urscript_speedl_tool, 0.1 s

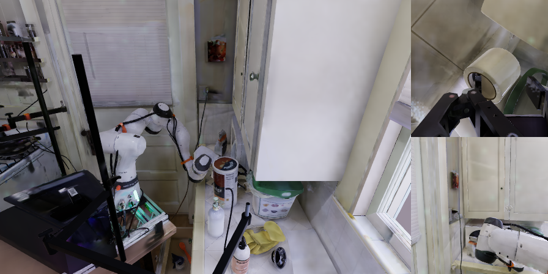R 238 841 1055, 83 44 -35, 55 -77 33, 58. Camera 892, 0 46 89, 100 0 0

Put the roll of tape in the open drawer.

speedl(in_tool([0.000, 0.000, 0.000, 0.00, 0.00, 0.00]), a=5)
rq_move(87)
